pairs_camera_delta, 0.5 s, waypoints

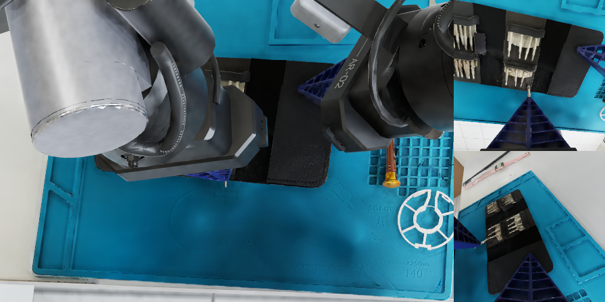R 65 -50 919, -59 1 81, 49 -79 37, 0. L -5 15 905, 31 24 92, 95 -13 -28, 2. Camera 869, -30 -25 -92

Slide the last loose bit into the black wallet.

R: position x=+0 y=-1 z=+1 rotation rx=+0.2 ry=+0.2 rz=-0.1 | L: position x=-2 y=-4 z=+7 rotation rx=+3.1 ry=+2.3 rz=+9.2 grip=-2
